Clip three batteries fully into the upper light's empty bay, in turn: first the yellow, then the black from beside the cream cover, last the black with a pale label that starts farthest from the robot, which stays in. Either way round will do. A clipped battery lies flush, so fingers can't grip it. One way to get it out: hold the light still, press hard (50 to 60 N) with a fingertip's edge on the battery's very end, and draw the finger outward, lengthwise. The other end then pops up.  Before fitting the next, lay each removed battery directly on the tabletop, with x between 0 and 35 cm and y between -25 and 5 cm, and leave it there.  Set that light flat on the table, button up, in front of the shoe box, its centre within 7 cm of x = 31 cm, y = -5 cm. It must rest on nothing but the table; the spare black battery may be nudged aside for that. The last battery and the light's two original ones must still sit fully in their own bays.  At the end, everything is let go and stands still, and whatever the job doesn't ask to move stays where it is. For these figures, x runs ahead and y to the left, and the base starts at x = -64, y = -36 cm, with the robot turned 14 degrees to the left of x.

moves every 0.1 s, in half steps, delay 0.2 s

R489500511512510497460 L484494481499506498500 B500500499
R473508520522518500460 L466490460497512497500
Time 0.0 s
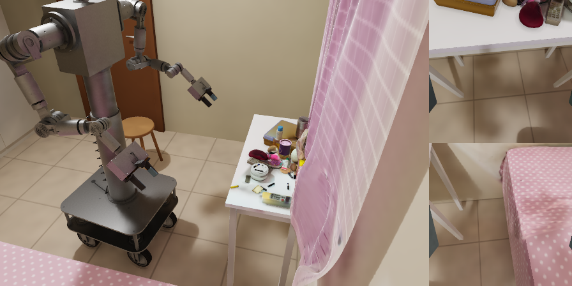C534 R434711492568566469461496408082e325674534 L497724686569567472464498407082e389677734 E500548

R460510534536528498463e481506516 L442484433494518496500
R448510543547538494481e475508530 L426478414493522494500
R445510544548538496492 L420478410493524492500
R446510548550540495500 L420478410493524492500
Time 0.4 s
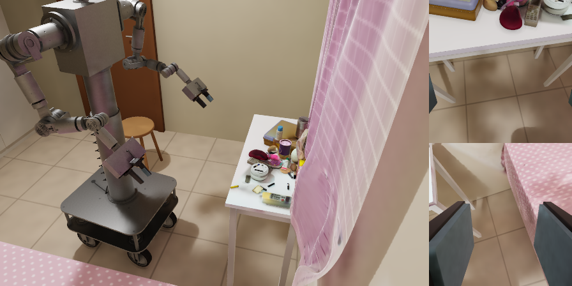C534 R428711497565570472445519419035e323675538 L488721675568564464455497411082e384677733 E500548

R448510547550540495500 L420478410493524494500
R446512548550538495500 L420478410493524494500
R448510547550540495500 L420478410491524495500
R446510548550540497500e468500533 L420478410491524495500e483498501
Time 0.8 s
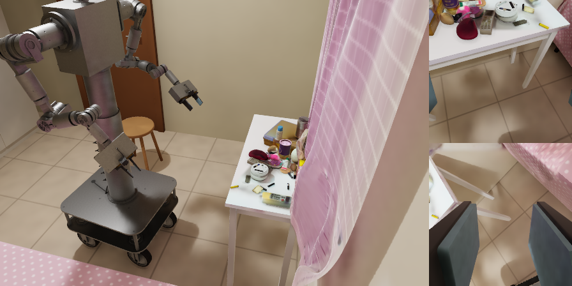C534 R417712507562576481426548453030e319676550 L471715656563558449440495420082e374677730 E500548

R446508548549540497500e459498527 L420476410493524492500e489498500
R443510545545542499500 L417476409493526492500
R444510549544546502500 L418478410493526494500
R443512551544546506500e472490548 L420476410493524494500
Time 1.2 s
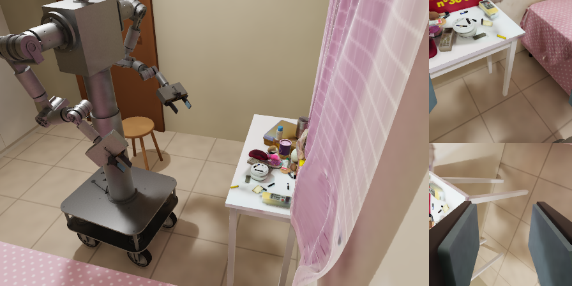C534 R405713518561579492421561500030e313676559 L455709636556551435426495433082e370676729 E500548

R446510552542548509500e468488539 L420476410493524492500
R442510549539548510500 L418476410493524492500
R445510551539548510500 L418476410493524494500
R443510551539548512500e475484540 L418474410491524495500e516502476
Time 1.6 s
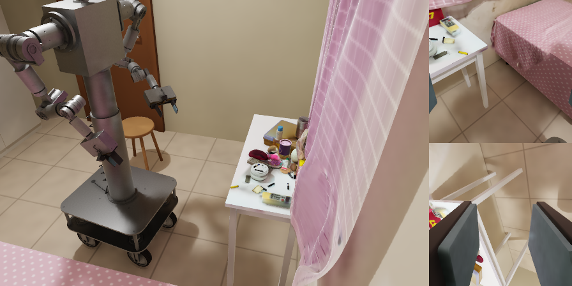C534 R393715528556583497429550550030e308674571 L438704616546545423415496447082e367676724 E500548

R446508552539548510500e453488517 L418476410491524493500e519502473
R442510549539546510500 L418476410493526492500
R446510548537542511500 L425476418493524494500
R451508544534540510500e452486509 L431478427493520492500
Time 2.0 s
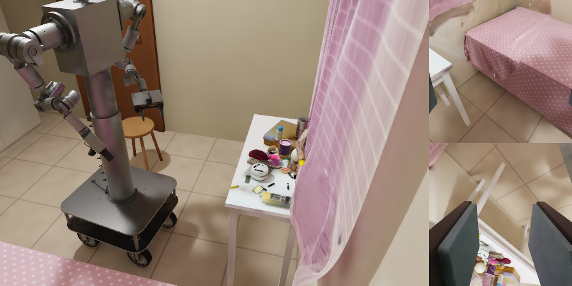C534 R381716539550587503453524585030e303670580 L420699597533538414407497463082e369676717 E500548

R471506525518520506500e468492500 L460488460496512495500
R489506505 L488498492
hold
L496502500
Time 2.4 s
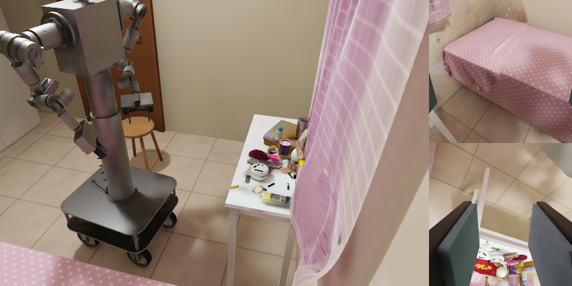C534 R373717546547588509474504596030e296668583 L409695584524533409403499474082e370675710 E500548

L496502500
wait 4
B505502501
B509504501
B514506502
B517507502
B518507503
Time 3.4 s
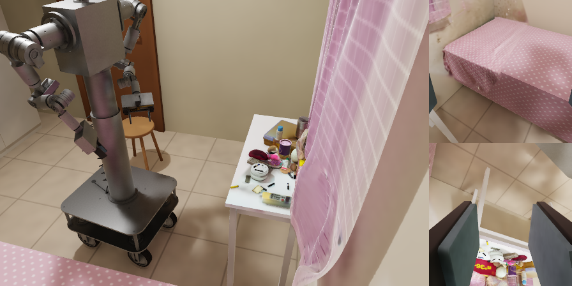C534 R374717546547588509473504596030e297668583 L410696585524533409403499475082e372676711 E500548

B518507503
B518507503
B518507503
B518507502
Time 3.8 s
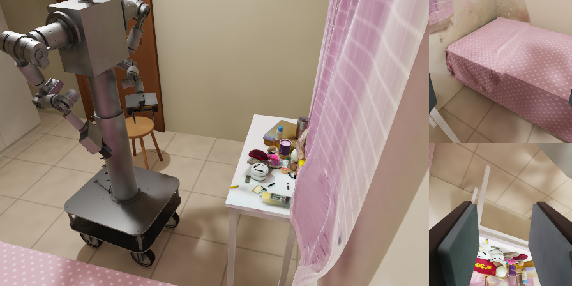C534 R379717546547588510473504596030e302668583 L415696585524533409403499474082e376676711 E500548

B518507502
B518507503
B518507503
B518507503
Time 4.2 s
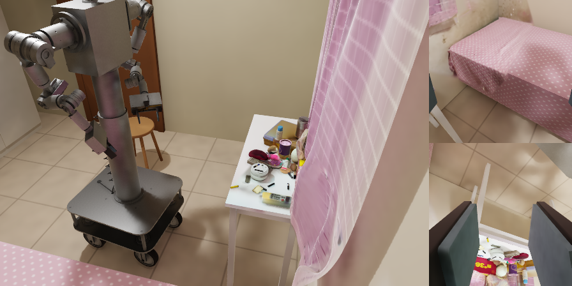C534 R385717546547588510472504596030e307668582 L421696585524533409404499474082e381676711 E500548

B518507503
B518507503
B518507503
B518507502
